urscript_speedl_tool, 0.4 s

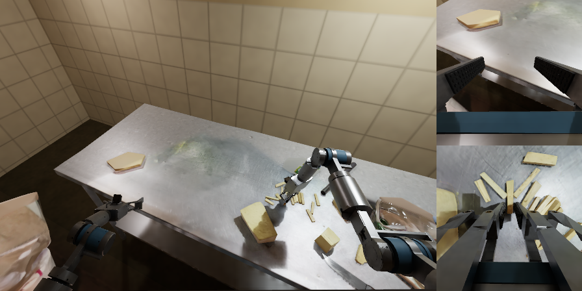R 298 845 532, -8 99 15, 89 0 46, 20. L -392 802 517, 0 68 73, 100 2 -1, 93. Base. Camera 863, -1 68 73, 100 1 0

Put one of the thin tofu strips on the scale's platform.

speedl(in_tool([0.014, 0.005, 0.005, 0.01, 0.00, 0.01]), a=5) # right
rq_move(200) # right
speedl(in_tool([0.000, 0.001, 0.000, 0.00, 0.00, 0.00]), a=5) # left
rq_move(2) # left
set_base([0.000, 0.000, -0.006])
